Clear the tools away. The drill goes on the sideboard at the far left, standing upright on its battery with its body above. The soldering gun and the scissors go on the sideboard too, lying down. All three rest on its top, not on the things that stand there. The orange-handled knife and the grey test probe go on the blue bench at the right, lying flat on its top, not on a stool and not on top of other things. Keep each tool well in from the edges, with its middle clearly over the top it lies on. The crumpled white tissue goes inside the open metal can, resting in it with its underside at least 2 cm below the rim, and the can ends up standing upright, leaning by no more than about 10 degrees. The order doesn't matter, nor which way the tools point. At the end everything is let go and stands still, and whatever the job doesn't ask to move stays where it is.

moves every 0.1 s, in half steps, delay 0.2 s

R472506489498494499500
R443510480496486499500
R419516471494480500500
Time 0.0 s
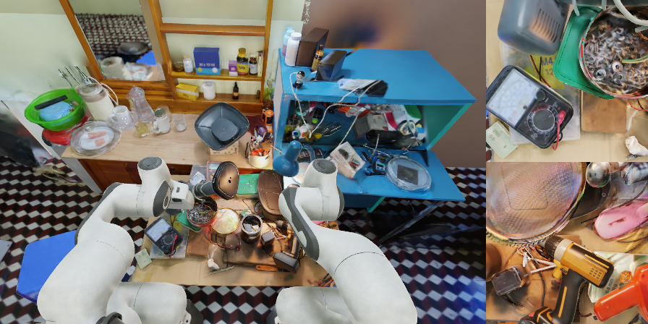C551 R566708357501600502600499496077e562624240 L435712359499600498600501496078e433623245

R404520461494478500491
R401524456491478501491
R405524453491480501500
R405522451493480502496
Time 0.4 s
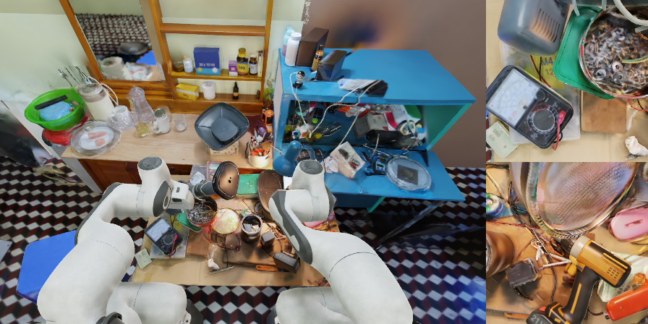C551 R554710355502600500600498508065e564624240 L435712359499600498600501496078e433623245

R408522450493480502495
R410522451493480502500
R410524451491480501500
R409524452491480501494
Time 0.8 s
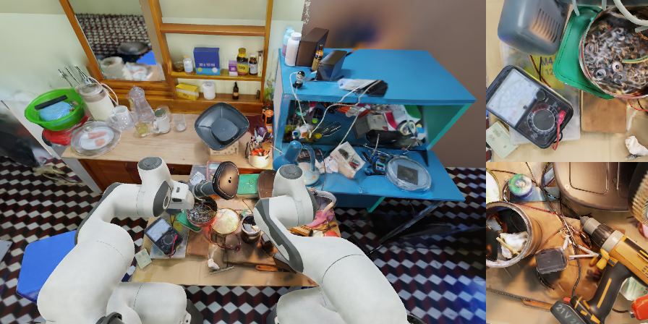C551 R539712350503600497598498520064e566624240 L435712359499600498600501496078e433623245

R408526454489480500494
R408532456487480499496
R409536459487478499500
R407540463485478499500
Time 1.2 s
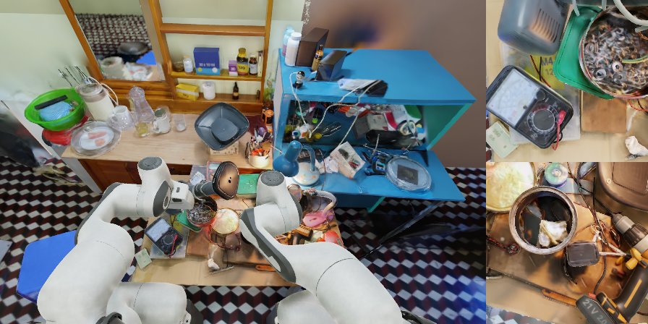C551 R526714344504600496595497532056e567624241 L435712359499600498600501496078e433623245

R405542468485476499496
R401544473485476499495
R400544477485474501500
R399550479487478501505
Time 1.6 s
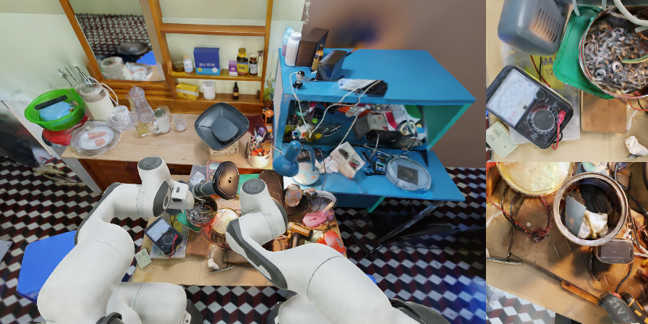C551 R514718338506600493590497544041e567622245 L435712359499600498600501496078e433623245

R401556479489482502500
R403558478489486500500
R408566478491488501500
R410572477491490501500
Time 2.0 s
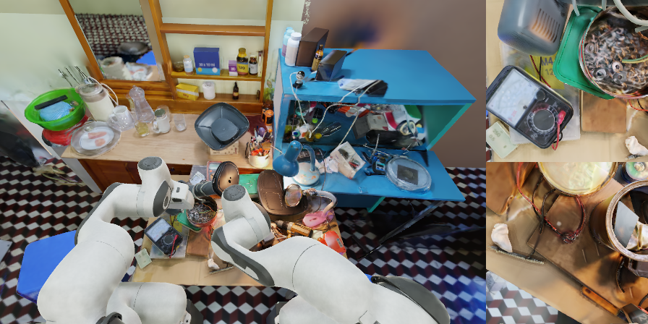C551 R502724335508599492584498555046e564619254 L435712359499600498600501496078e433623245

R412574477491490501500
R419582478491490501500
R424586482491490501500
R431584484494490500500
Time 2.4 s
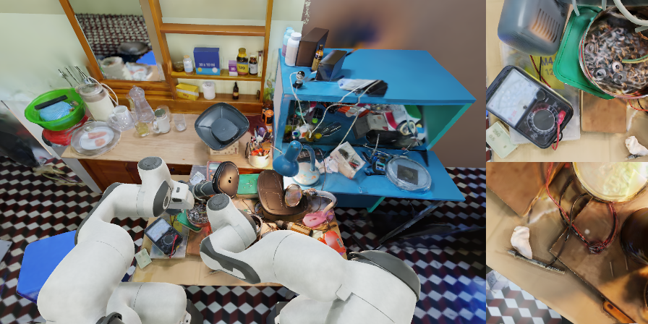C551 R491733331508599492580499560046e557618264 L435712359499600498600501496078e433623245

R448568491494494498500
R453560493494494498500
R459552495496494499500
R463548497497494497500
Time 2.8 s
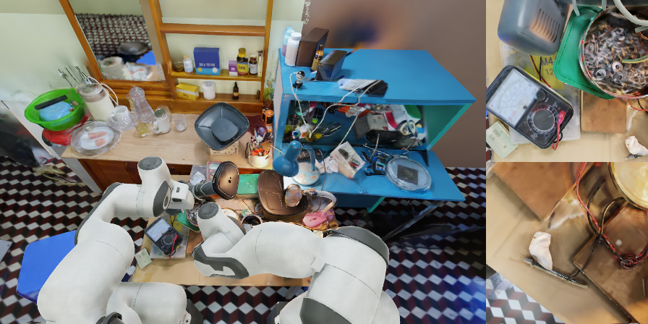C551 R483742329508599490577500564046e551618275 L435712359499600498600501496078e433623245

R466544493497494497500
R469540492
R472536494
R476532495498496499500
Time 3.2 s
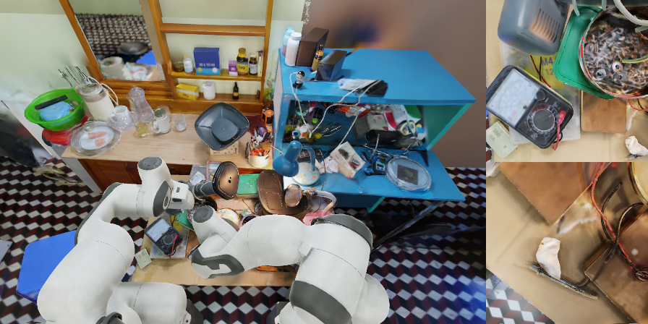C551 R479747328509599490575500566046e548618281 L435712359499600498600501496078e433623245

R478530496
R478530496
R479530494
R481526495
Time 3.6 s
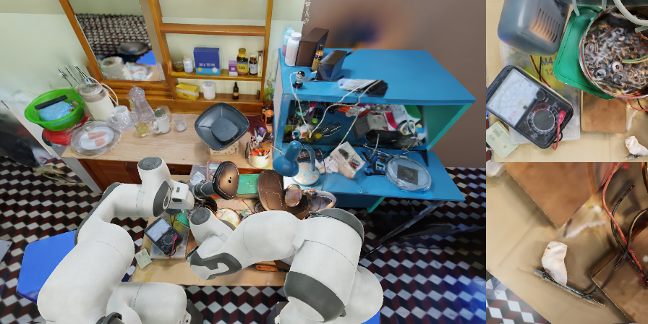C551 R477750328508599490574500567046e546619285 L435712359499600498600501496078e433623245

R485520494
R488516498
R490514498
R490514498
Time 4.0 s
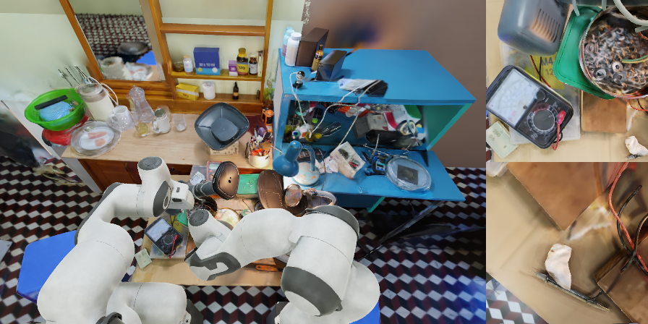C551 R476751328508599490574501567046e545620287 L435712359499600498600501496078e433623245

R491514496
R491514496
R493510497
R496506500
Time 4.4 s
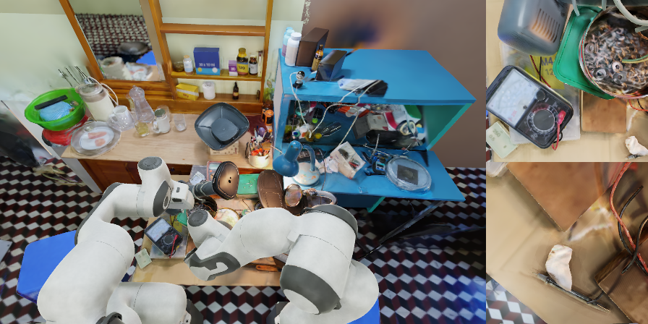C551 R475752328509599490574500567046e544620288 L435712359499600498600501496078e433623245

hold
hold
R504496501
R504496501
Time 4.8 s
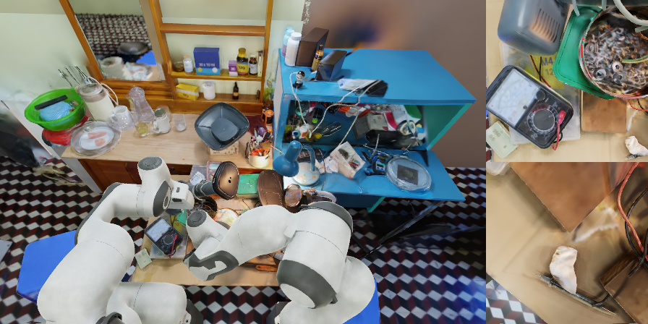C551 R474753327509599489574501567046e543621290 L435712359499600498600501496078e433623245

R504498501
R504498501
R504498501
R504498501
R504498501
R504498501
R504498501
R504498500
R504498500
R503498499
R503498499
R503498499
R501526498500504500500
R499556497500510500500
R495584496500516500500
R492608493496518500500
R487618489494520500500
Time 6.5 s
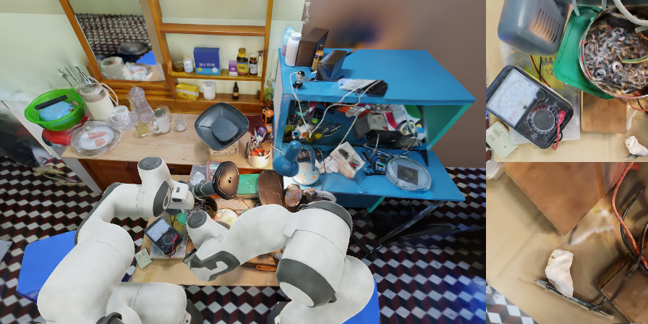C551 R475756328509599492576498564046e541622293 L435712359499600498600501496078e433623245

R485614488491518501500
R484584492492512499500
R482570495494508500500
R481558499
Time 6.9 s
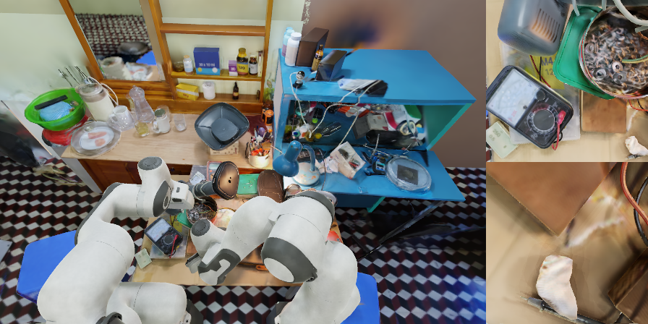C551 R476770327508599490582499558046e536627302 L435712359499600498600501496078e433623245

R483554500
R485544499
R485542499
R485540499
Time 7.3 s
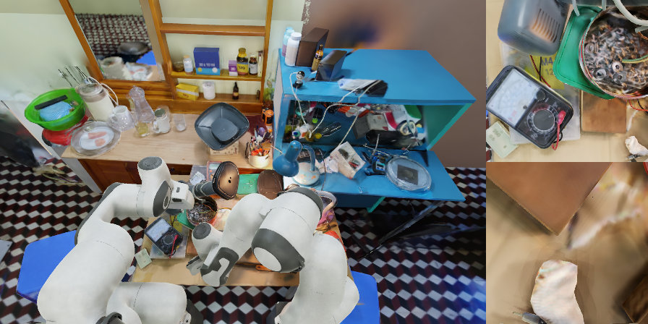C551 R476776326508599490583499556046e532630307 L435712359499600498600501496078e433623245

R485540501
R487540499
R487540499
R487540499
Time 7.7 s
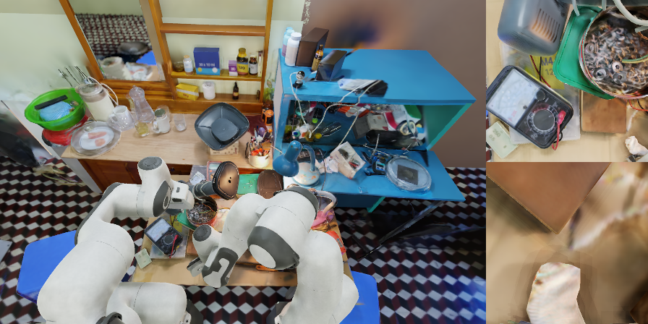C551 R476779326508599490583499556046e530632309 L435712359499600498600501496078e433623245

R487538499
R487532501
R487528501
R487522501
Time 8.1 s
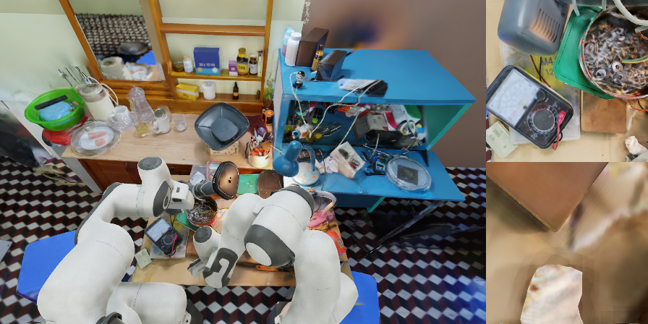C551 R476781326508599489583500556046e528634310 L435712359499600498600501496078e433623245

R487520501
R487520501
R487520501
R487518501
R491514501
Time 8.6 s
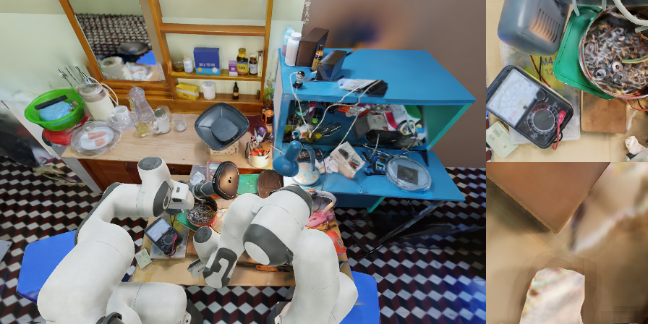C551 R475782326508599489583500556046e527635311 L435712359499600498600501496078e433623245

R496508500
R497502501
hold
R502494501
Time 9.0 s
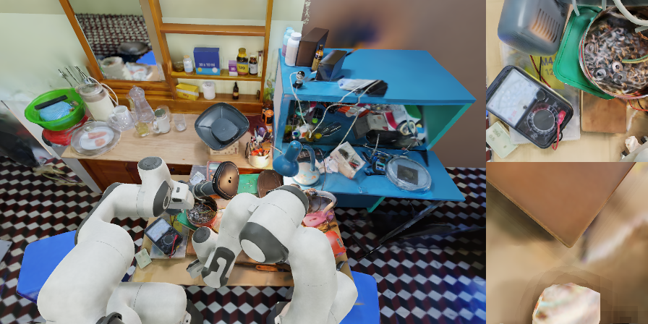C551 R474785326508599488583500556046e526637313 L435712359499600498600501496078e433623245

R502494501
R503494499
R503494499
R503494499
R503494499
R503494499
R503494499
R503494499
R503494499
R503496499
R503496497
R505498498
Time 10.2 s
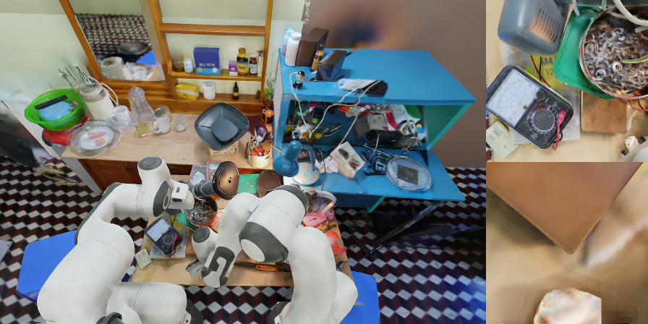C551 R474784326507599488583500556046e526637313 L435712359499600498600501496078e433623245

R506500496
R505500498
hold
hold
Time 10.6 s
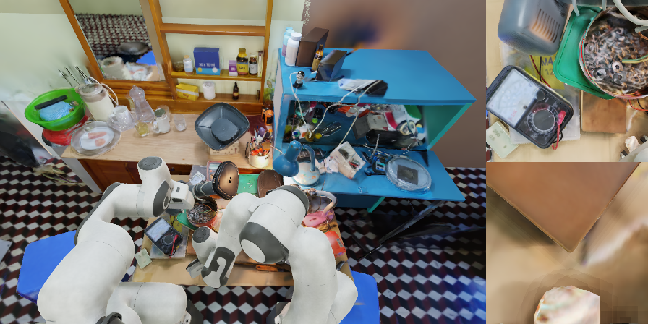C551 R474784326508599488583500556046e526637313 L435712359499600498600501496078e433623245

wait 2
R500500500500500500495
R500500500500500500495
R500500500500500500495
R500500500500500500495
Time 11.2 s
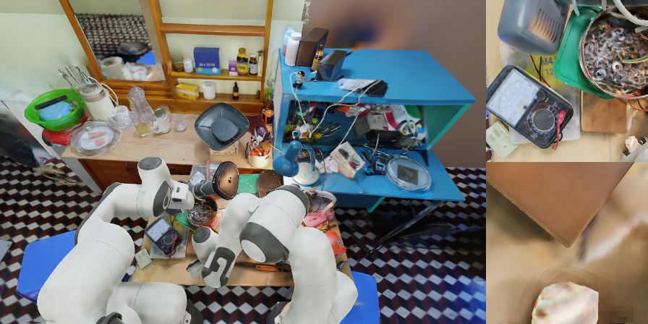C551 R474784326508599488583500556038e526636313 L435712359499600498600501496078e433623245

R500500500500500500495
R500500500500500500495
R500500500500500500495
R500500500500500500495
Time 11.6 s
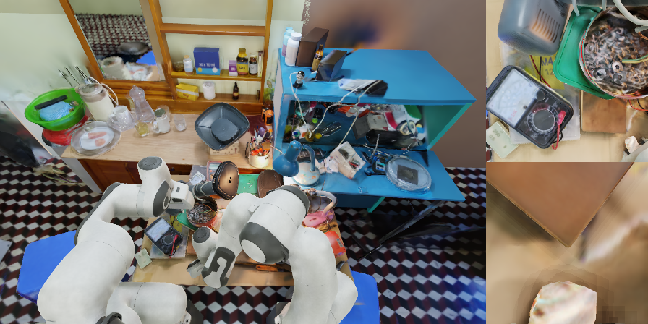C551 R474784326508599488583500556029e526636313 L435712359499600498600501496078e433623245

R500500500500500500495
R500500500500500500495
R500500500500500500495
R500500500500500500509
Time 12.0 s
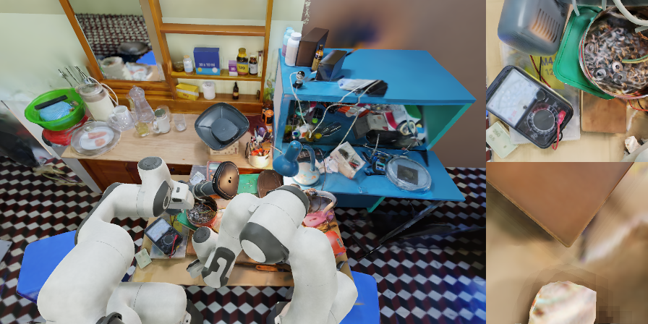C551 R474784326508599488583500556027e526636313 L435712359499600498600501496078e433623245

hold
hold
hold
R500456500
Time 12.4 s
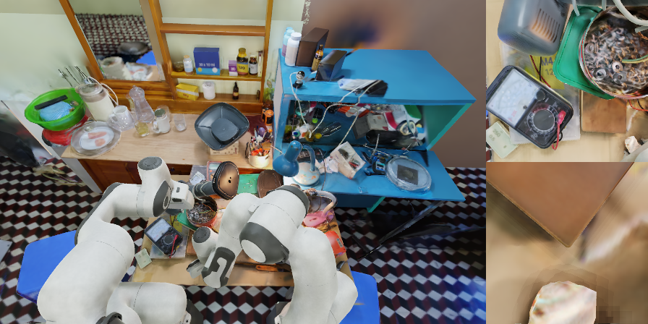C551 R474784326508599488583500556027e526636312 L435712359499600498600501496078e433623245

R500412500
R509374505500498500500
R523350513
R548350525499480502500
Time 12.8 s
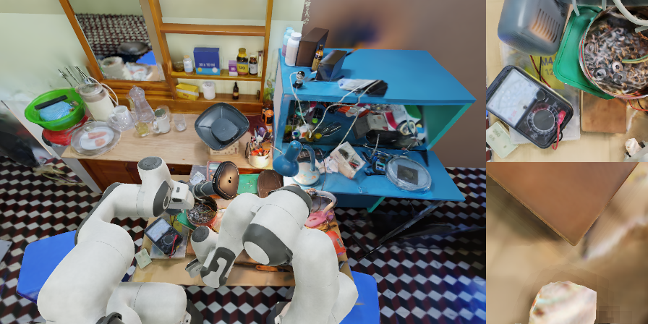C551 R473777326508599489583500556027e531632307 L435712359499600498600501496078e433623245

R568362535499466502500
R585378541497456501500
R592390546497452501500
R593400548497450501500
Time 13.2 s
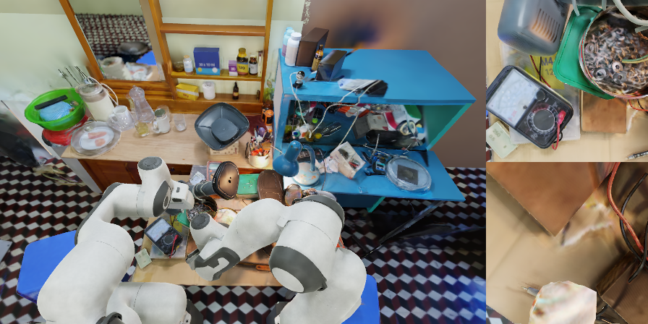C551 R480756331510599491575499566027e543622292 L435712359499600498600501496078e433623245

R590408551497450503500
R583426553497452503500
R574440552494456504500
R557460541494464504500
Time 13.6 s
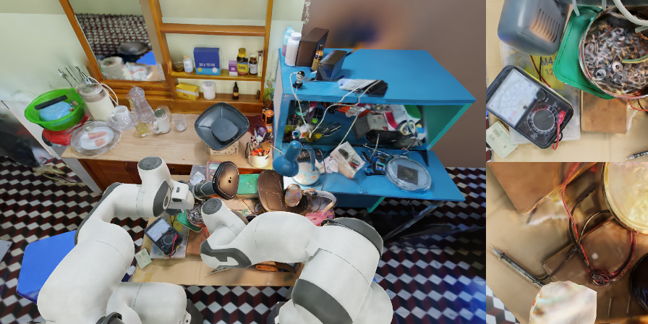C551 R493741340513599494555497583027e552618277 L435712359499600498600501496078e433623245

R554480549494466504500
R555494557495466502500
R559502565496466500500
R559514576496466500500
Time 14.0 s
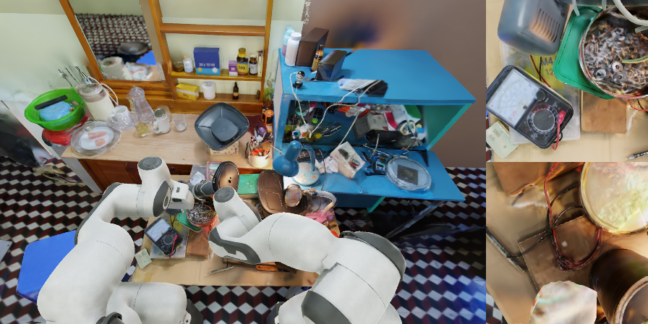C551 R502736347513599496540499592027e556617272 L435712359499600498600501496078e433623245

R554524578497468501500
R544532577497470503500
R529534565495474502500
R514544553493480502500
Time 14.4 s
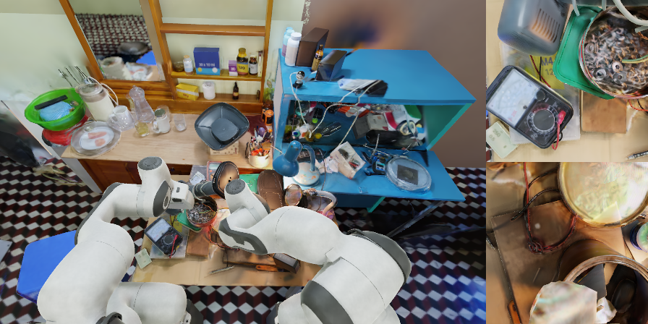C551 R512736356515599499526497596027e556617274 L435712359499600498600501496078e433623245

R504548545495484502500
R498548540494488504500
R497546535494490504500
R499540536495490502500
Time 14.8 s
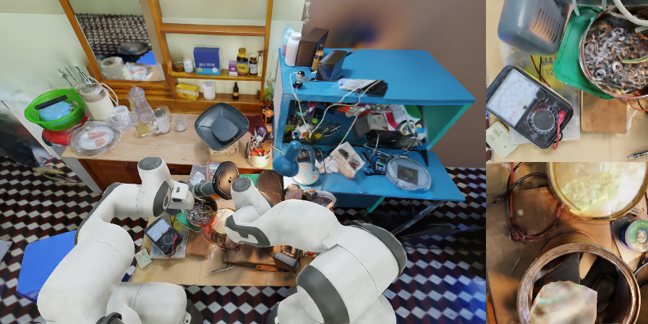C551 R516740360515599499520498598027e555617279 L435712359499600498600501496078e433623245

R500536534495490502500
R498534533495492502500
R498532533495492502500
R498532533497492503500
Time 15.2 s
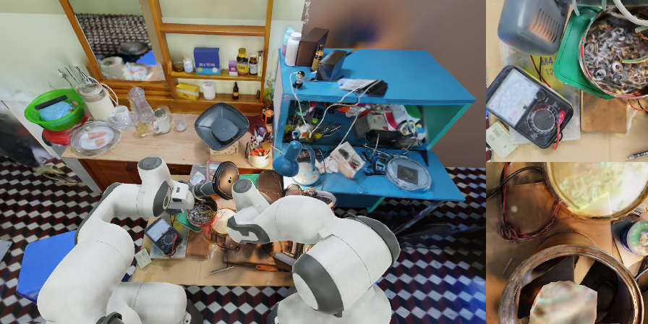C551 R516744361515599499517498598027e555618284 L435712359499600498600501496078e433623245

R497530531497492503500
R496524528497494503500
R494520526495496502500
R494516526495496502500
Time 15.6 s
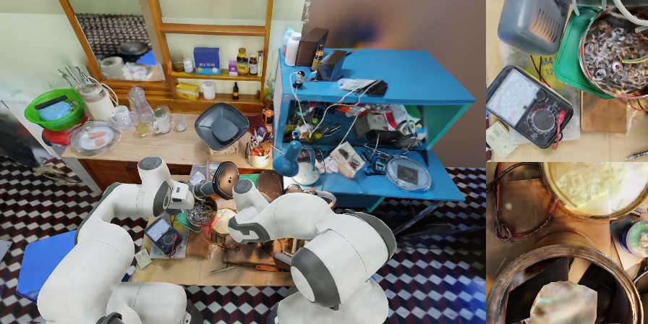C551 R517746362515599499516498599027e554618286 L435712359499600498600501496078e433623245

R494516526497496503500
R495516524497496503500
R496516522497496503500
R496514516
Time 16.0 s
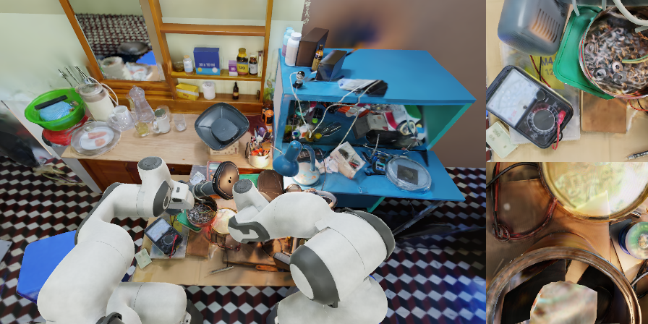C551 R517746364515599499515498599027e554618288 L435712359499600498600501496078e433623245

R497510507
R497504501
R497498497
R500494496
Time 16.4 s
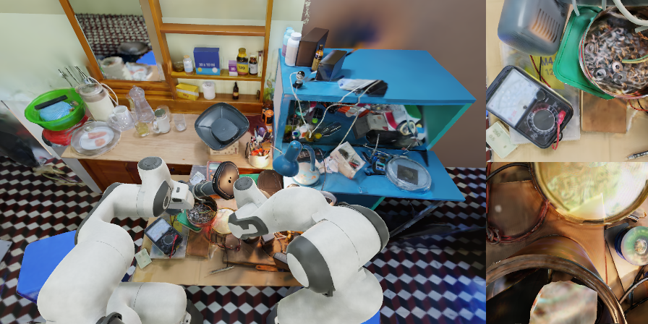C551 R516749366514599498514501599027e553619291 L435712359499600498600501496078e433623245

R500494494
R500494494
R500494494
R500494494
R500494494
R500494496
R501494496
R501496496
R502496494
R502498494
R502500494
